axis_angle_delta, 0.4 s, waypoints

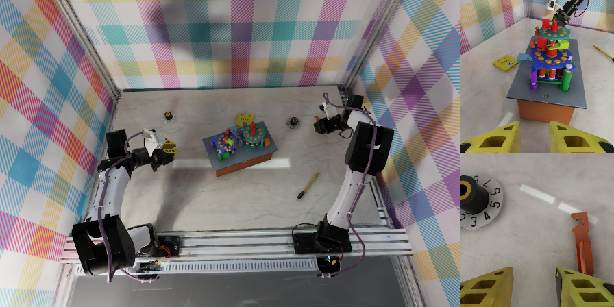R 500 -386 34, 49 38 -78, 48 -87 -12, 32. L 288 209 212, 44 -84 -31, -88 -47 1, 20. Camera -162 21 959, 49 -1 -87, -2 -100 -1

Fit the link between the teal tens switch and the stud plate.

right position: 2.7 -2.3 1.5; rotation: -0.28 -0.96 0.05 7.8; gripper: 3.2
left position: 0.0 0.0 0.0; gripper: 1.9
